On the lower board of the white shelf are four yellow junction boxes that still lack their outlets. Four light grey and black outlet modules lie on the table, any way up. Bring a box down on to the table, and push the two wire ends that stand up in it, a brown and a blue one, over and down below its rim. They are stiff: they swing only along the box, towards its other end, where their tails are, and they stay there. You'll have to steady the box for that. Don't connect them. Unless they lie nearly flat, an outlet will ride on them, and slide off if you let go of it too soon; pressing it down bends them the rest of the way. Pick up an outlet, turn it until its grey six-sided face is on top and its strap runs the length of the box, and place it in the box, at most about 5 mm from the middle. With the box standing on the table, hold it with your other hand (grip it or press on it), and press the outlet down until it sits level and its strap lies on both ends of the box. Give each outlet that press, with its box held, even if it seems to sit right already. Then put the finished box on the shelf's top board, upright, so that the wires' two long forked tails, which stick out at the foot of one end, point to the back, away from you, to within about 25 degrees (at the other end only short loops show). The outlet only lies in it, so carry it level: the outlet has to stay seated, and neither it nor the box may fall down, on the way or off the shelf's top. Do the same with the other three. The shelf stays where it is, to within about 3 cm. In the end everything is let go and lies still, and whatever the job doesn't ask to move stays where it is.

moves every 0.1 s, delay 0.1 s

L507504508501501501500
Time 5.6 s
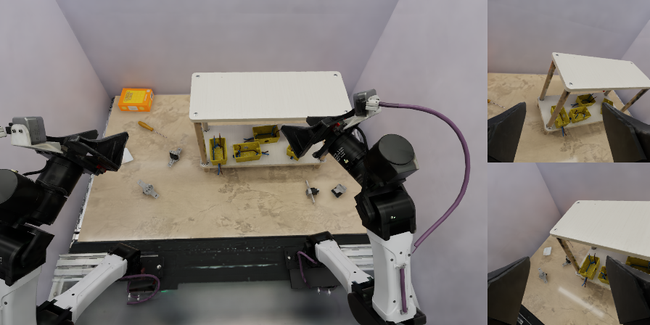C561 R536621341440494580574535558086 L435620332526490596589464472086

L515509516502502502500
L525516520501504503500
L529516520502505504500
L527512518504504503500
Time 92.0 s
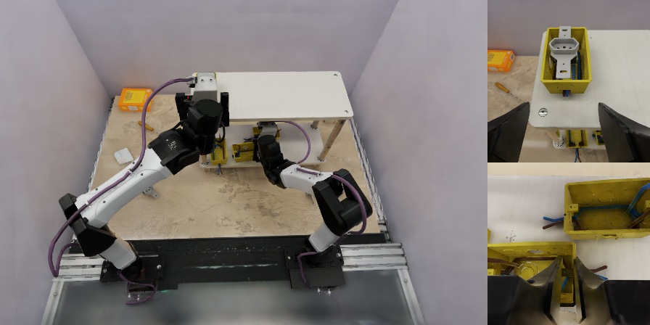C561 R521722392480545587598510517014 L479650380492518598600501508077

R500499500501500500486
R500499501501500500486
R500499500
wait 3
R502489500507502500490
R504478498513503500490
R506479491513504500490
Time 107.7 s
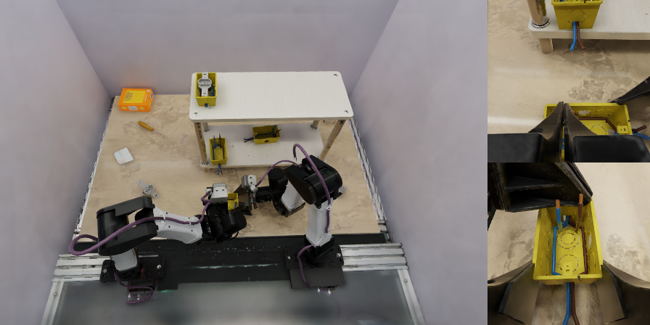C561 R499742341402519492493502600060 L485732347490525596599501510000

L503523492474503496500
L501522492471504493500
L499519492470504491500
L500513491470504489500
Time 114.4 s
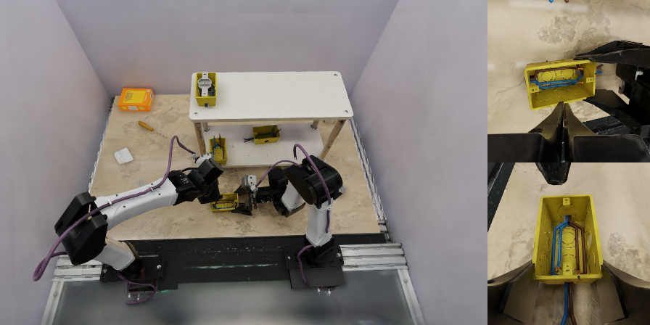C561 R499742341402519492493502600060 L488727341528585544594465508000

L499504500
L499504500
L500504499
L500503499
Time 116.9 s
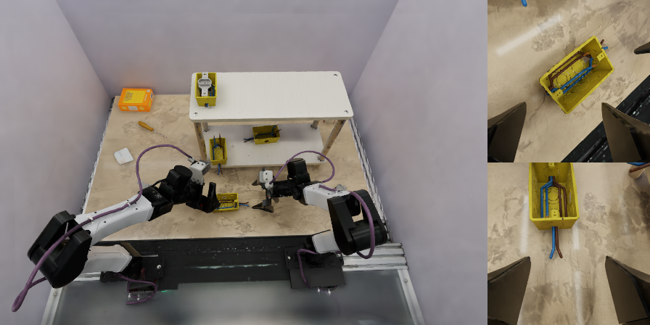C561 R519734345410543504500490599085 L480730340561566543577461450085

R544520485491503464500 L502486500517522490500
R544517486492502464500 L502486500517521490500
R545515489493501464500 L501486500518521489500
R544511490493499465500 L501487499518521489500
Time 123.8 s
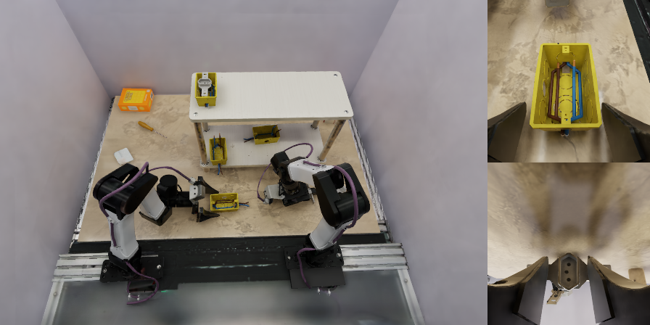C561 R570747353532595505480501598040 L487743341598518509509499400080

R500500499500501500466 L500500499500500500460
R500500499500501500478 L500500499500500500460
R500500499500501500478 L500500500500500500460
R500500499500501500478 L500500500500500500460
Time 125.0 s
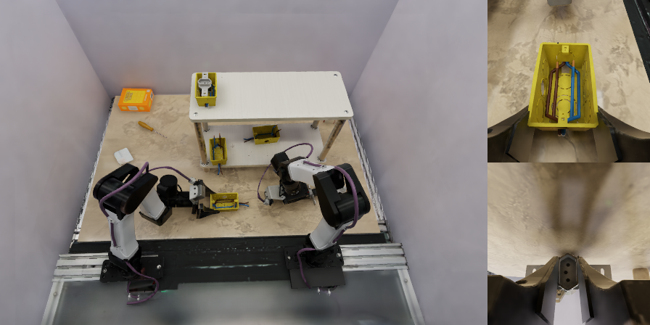C561 R570746351533594503481504598022 L487743341598518509509498400060

R478475506514512512490
R473479504515515514490
R466480503517516516490
R463480502517517517490
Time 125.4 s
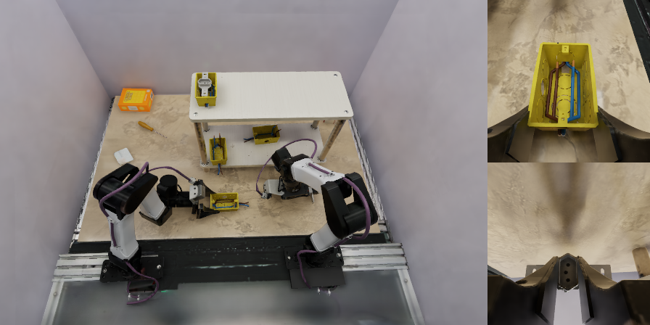C561 R567740351527596510492492599022 L487743341598518509509498400060

R461481502518518517490
R461481502518518516490
R460482503519519517490
R458482504520519518490
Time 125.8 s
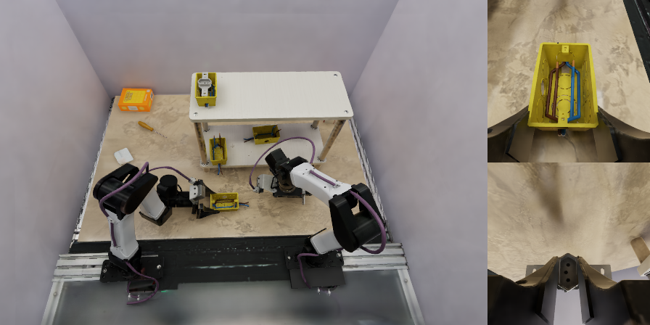C561 R558735350518596520508478597022 L487743341598518509509498400060

R457482505520519519490
R457482505520519519490
R458482506520520519490
R458481506520520520490
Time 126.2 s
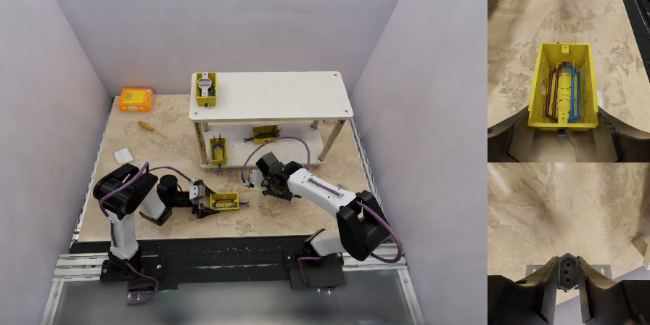C561 R548732348509594532527467590022 L487743341598518509509498400060

R457480507521520521490
R457479507521520522490
R456479508521520522490
R456479508521520522490
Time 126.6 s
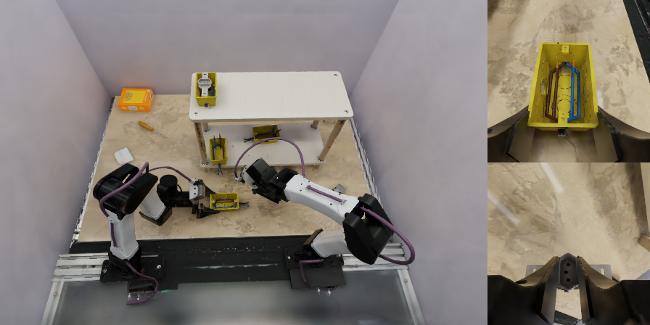C561 R537729347501590544546460579022 L487743341598518509509498400060

R456478508522520522490
R456476508522520523490
R456475509522520524490
R456475509522520525490
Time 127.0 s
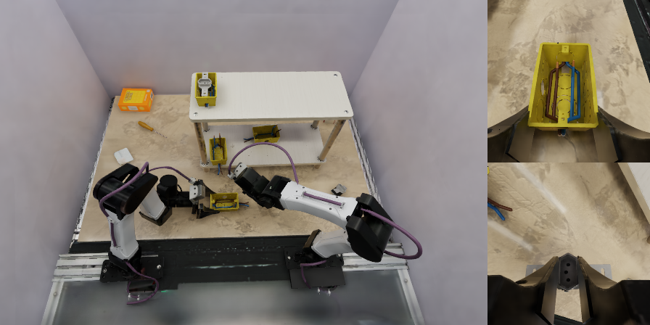C561 R527727345496582557563457565022 L487743341598518509509498400060

R455474510521519525490
R453473510521519526490
R453472510522519527490
R452469510522519528490
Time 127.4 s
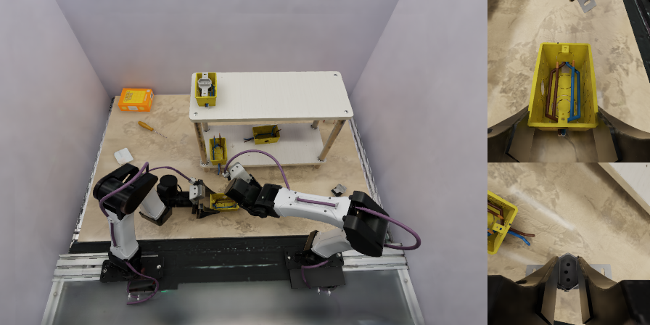C561 R518725344494572569577460549022 L487743341598518509509498400060

R452468509523518529490
R453467508522518529490
R455468507522518529490
R456469506521517528490
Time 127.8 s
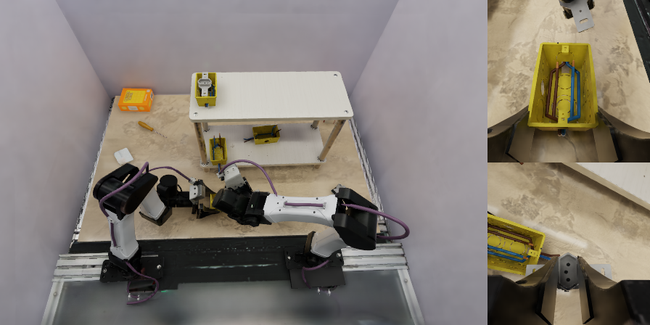C561 R508723344492560580589468532022 L487743341598518509509498400060

R459472506521517528490
R462475505521516528490
R467478504520515527490
R471479504519513525490
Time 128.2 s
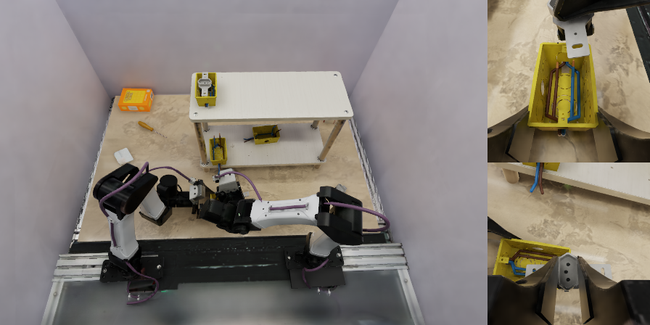C561 R499722343494546588597480517022 L487743341598518509509498400060

R477482505515510521490
R481485505512507517490
R485487505509505513490
R488490503507503510490
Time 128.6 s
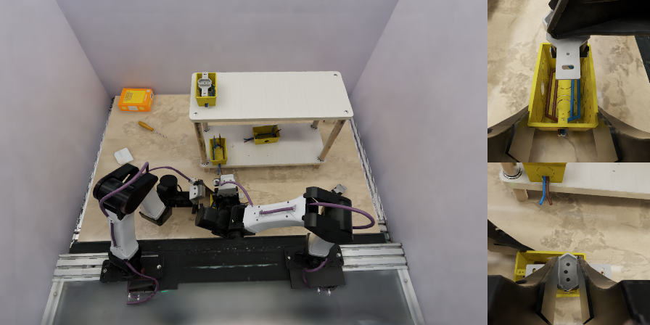C561 R496723343496537593599492508022 L487743341598518509509498400060

R490494502506502507490
R491496501505501506490
R493498501505501504490
R495497500505501504490
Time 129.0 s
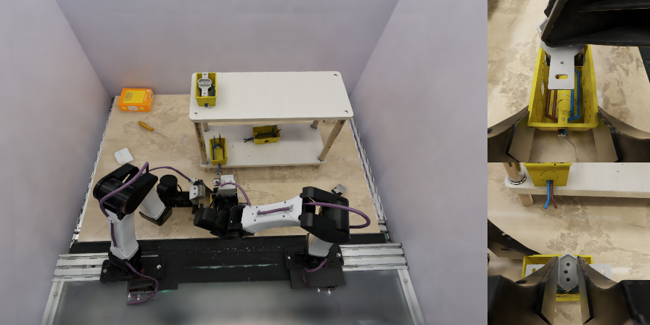C561 R494723344495536593600495507022 L487743341598518509509498400060

R495495500505501503490
R496492500505501504490
R495491500505501504490
R496492500505501503490
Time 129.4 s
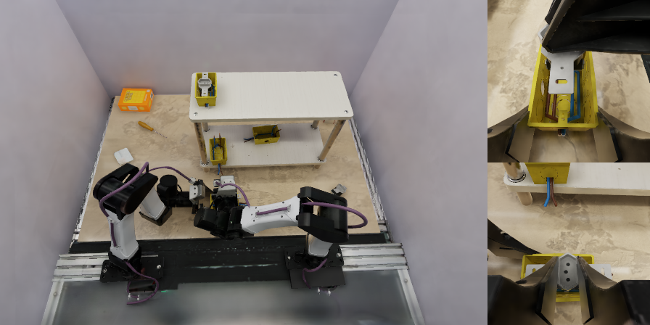C561 R494725344495536593600496507022 L487743341598518509509498400060

R496491500505501503490
R496493500504501503490
R498495500503501502490
R499497501
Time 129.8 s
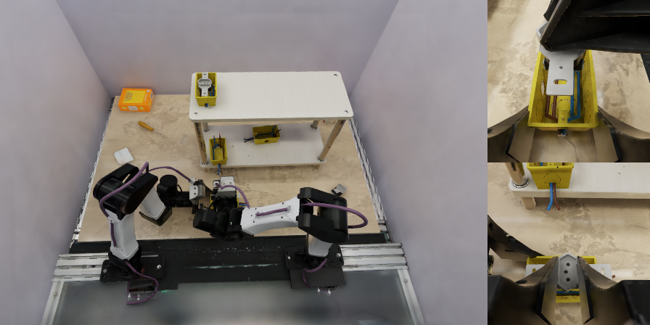C561 R493723344495533594600498506022 L487743341598518509509498400060

hold
hold
hold
hold
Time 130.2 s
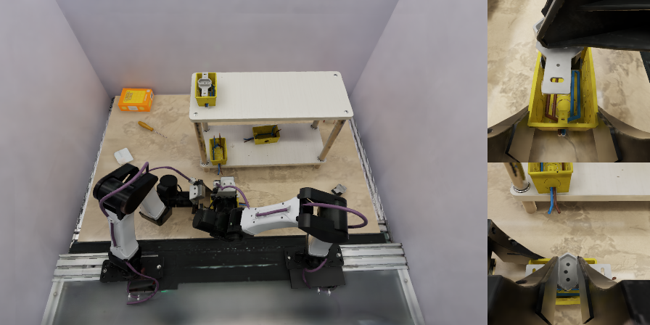C561 R493722344496531595600499505022 L487743341598518509509498400060

R497508499498499501490
R494514499498499503490
R494515499498499503490
R496517499498498503490
R497515499498498503490
R497514499498498502490
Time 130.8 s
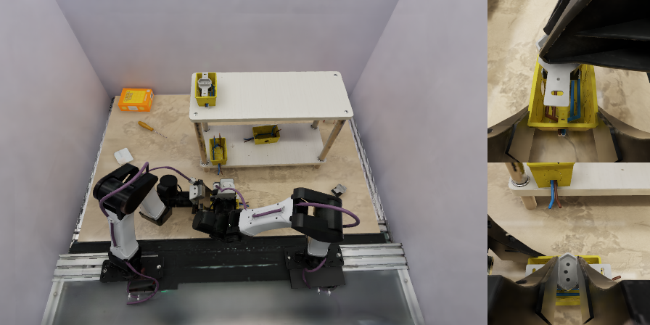C561 R492726344495531595600500505022 L487743341598518509509498400060

R496513499498498501490
R496512499497498501490
R498511499497498500490
R498510499497498500490
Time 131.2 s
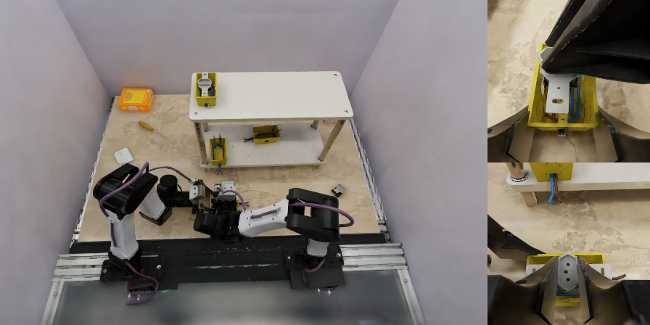C561 R492729344495531595600502505022 L487743341598518509509498400060

R498510499497498500490
R498510499497498500490
R499510499497498500490
R499508499497498500490
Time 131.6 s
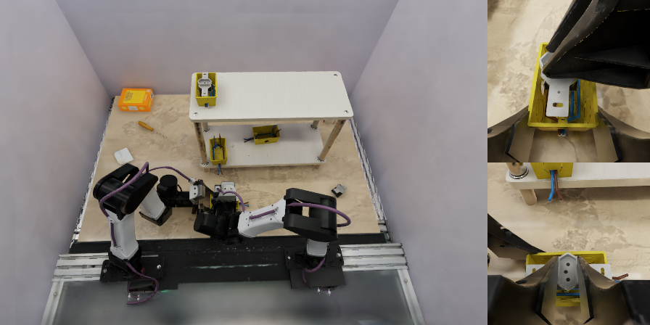C561 R492730344495531595600502505022 L487743341598518509509498400060

R499507498497498499490
R499506499497498499490
R499505499497498499490
R498505499497498499490
R498505499497498499490
R499504499497498499490
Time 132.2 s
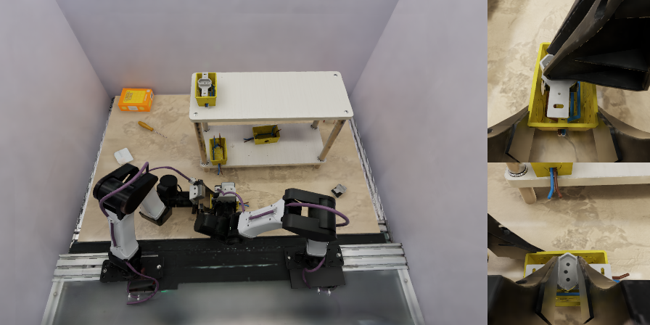C561 R492731344494531595600502505022 L487743341598518509509498400060

R499504499
R500502500
hold
hold
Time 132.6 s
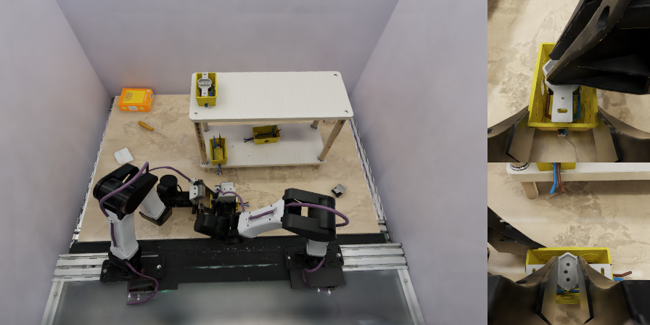C561 R491732344493533594600502507022 L487743341598518509509498400060

hold
hold
R501499500501501500522
R501499500501501500522
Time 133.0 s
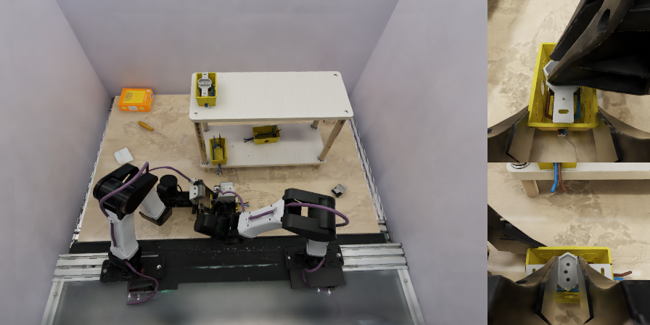C561 R491732343492533594600502507022 L487743341598518509509498400060

R501499500501501500521
R502499501
hold
hold
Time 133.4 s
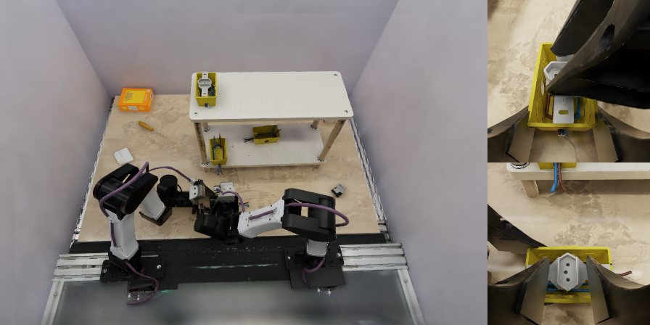C561 R491732343493533594600502507043 L487743341598518509509498400060

hold
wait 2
R501493501500501500500
R501486501498501500500
R500487501492501501500
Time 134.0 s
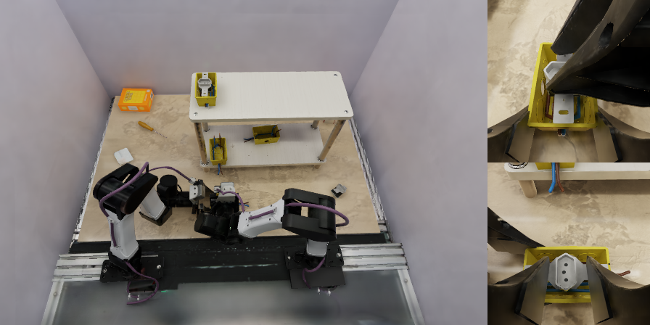C561 R492733343494533594600500507043 L487743341598518509509498400060

R497486500487502503500
R493487500480502506500
R494493497475502505500
R496498494471502504500
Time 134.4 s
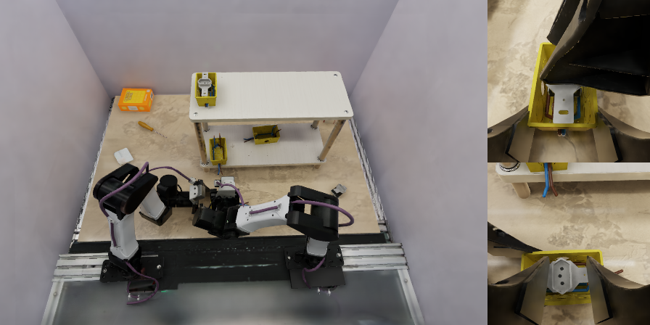C561 R493730345498542591600500503043 L487743341598518509509498400060

R497500491469501504500
R497501489469501504500
R497501487468501504500
R496501486468501504500
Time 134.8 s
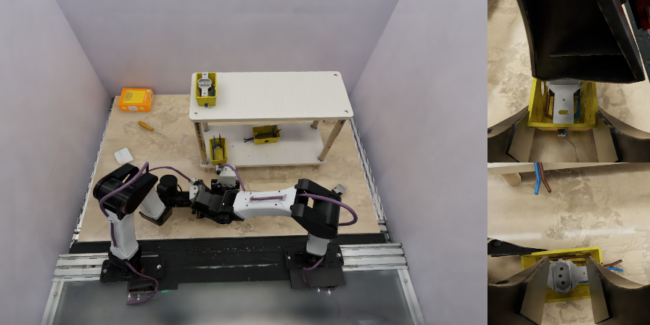C561 R493730346502562578600501497043 L487743341598518509509498400060

R495501486468501504500
R495503485468501504500
R496506484467500503500
R496505484467500503500
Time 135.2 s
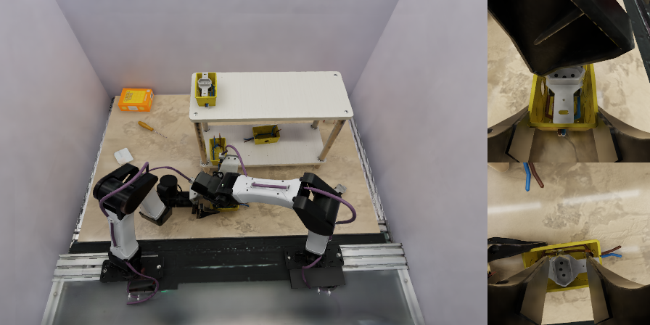C561 R494729347504580560600502492043 L487743341598518509509498400060

R495502484467500504500
R494501484467500504500
R494499483467499504500
R494498482468498504500
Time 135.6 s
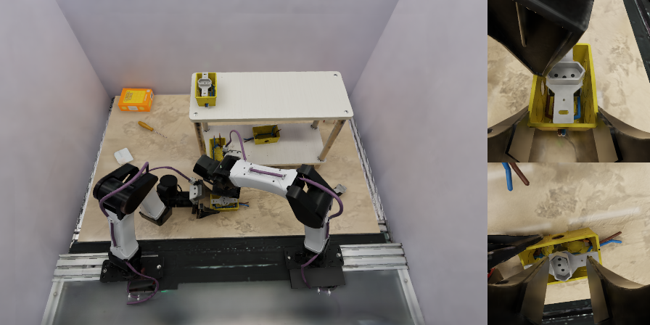C561 R494731347506593537599500485043 L487743341598518509509498400060

R495497481469498504500
R495496482476497504500
R494495483483497504500
R494494485489496504500
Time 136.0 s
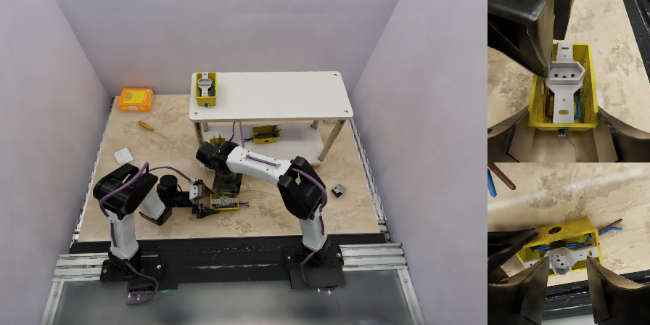C561 R495732347507599515598496482043 L487743341598518509509498400060

R492493487493496504500
R491493490495496505500
R490493492495496505500
R491493494496496504500
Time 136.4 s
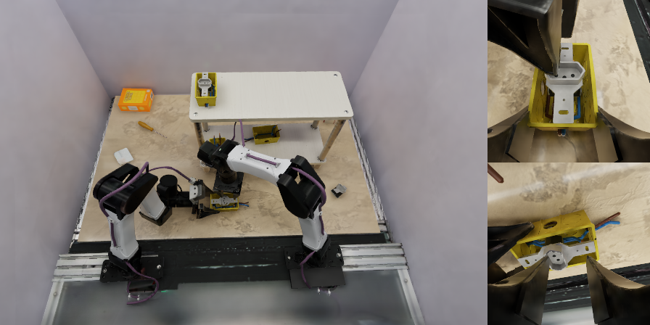C561 R495732345506599510598496483043 L487743341598518509509498400060

R493494496498497503500
R496498497
R500501497
R500502498
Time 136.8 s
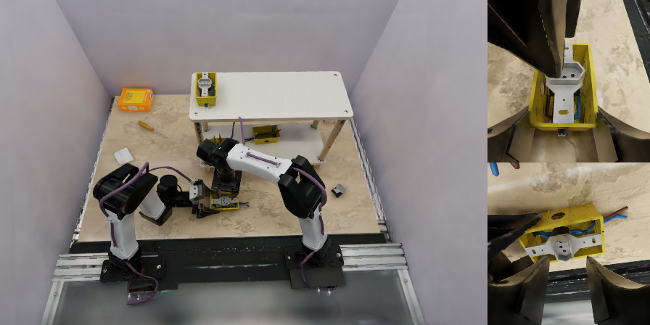C561 R493730344502600507599499485043 L487743341598518509509498400060

R500502498
R501502499
R501502499
R502502500
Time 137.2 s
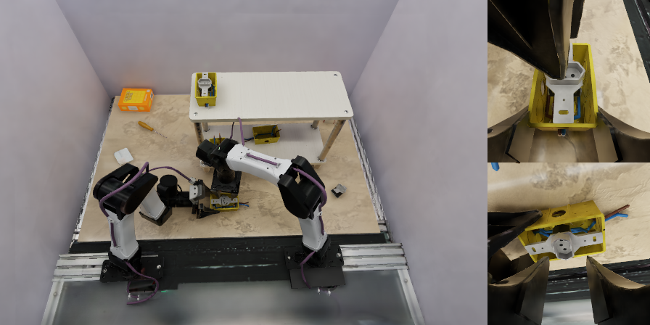C561 R493730343502600507599499486043 L487743341598518509509498400060

R502502500
R502502500
R502502500
R502502500
R502502500
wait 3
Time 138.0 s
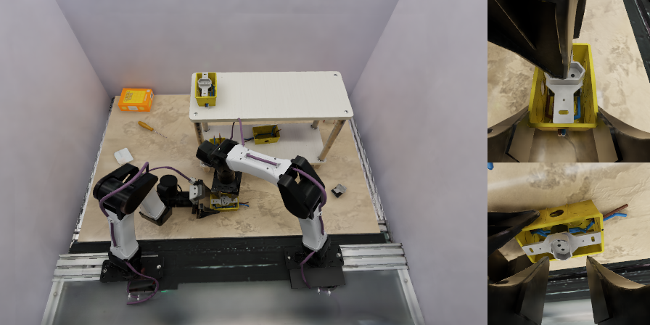C561 R493730343503600506599498486043 L487743341598518509509498400060

R499499502
R499499502
R499499502501501501460
R499499501500501501460
R499499501500501501468
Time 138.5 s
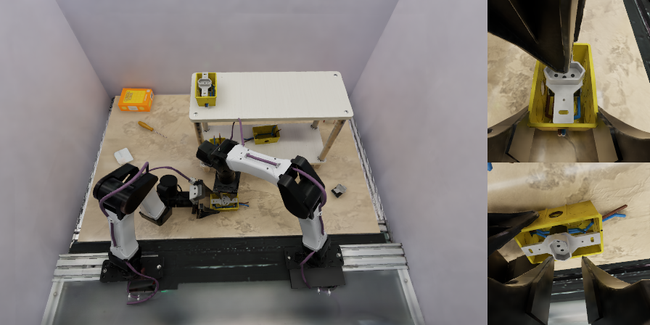C561 R494730343503600507599498486016 L487743341598518509509498400060

hold
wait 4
R496502500
R493505500
R492509500
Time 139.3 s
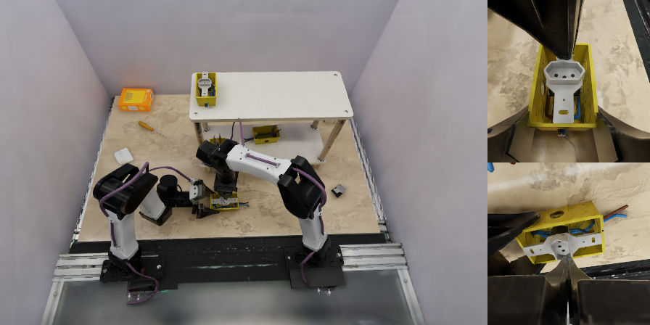C561 R493731343503600507599498485000 L487743341598518509509498400060

R492512499
R496517498499499498500
R500520496498499496500
R504522495498499494500
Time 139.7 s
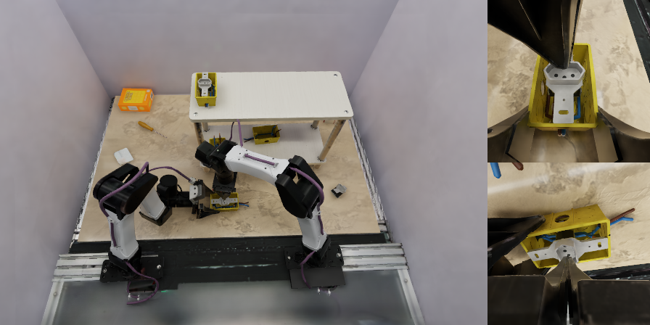C561 R492733344502600507599499484000 L487743341598518509509498400060

R507523495498499493500
R506520496498499494500
R506520496498499494500
R506520496498499494500
R506520496498499494500
R506519496498499494500
R505517496498499495500
R501509497499499497500
R498501498500499500500
R497493498
R497485498
R497485498
R497486499
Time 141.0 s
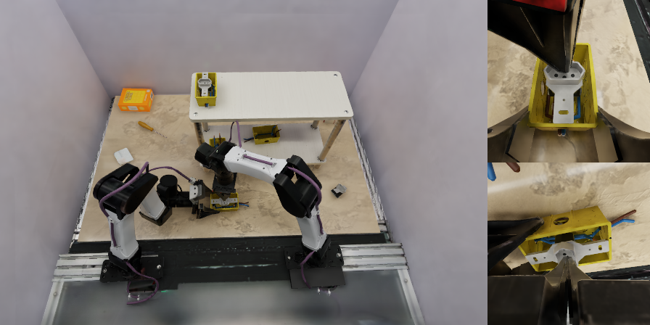C561 R492733343503600507599498485000 L487743341598518509509498400060

R497488500
R498489500
R497490500
R497490501
